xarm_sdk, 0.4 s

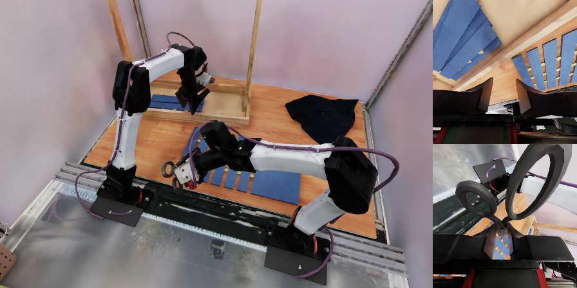R 65 100 161, -28 82 -49, 43 57 71, 26. L 396 198 103, 13 -8 -99, -46 -89 2, 58. Camera -325 -133 810, 61 18 -77, 28 -96 0
right.set_servo_cartesian([65.1, 99.7, 160.5, 124.8, -30.8, 179.5])
right.set_gripper_position(245)
left.set_servo_cartesian([395.7, 197.6, 103.3, 179.0, -8.7, -27.6])
left.set_gripper_position(554)

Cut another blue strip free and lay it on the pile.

right.set_servo_cartesian([65.1, 99.7, 153.4, 124.8, -30.9, 179.4])
right.set_gripper_position(0)
left.set_servo_cartesian([367.1, 178.6, 94.8, 179.8, -9.8, -0.4])
left.set_gripper_position(563)
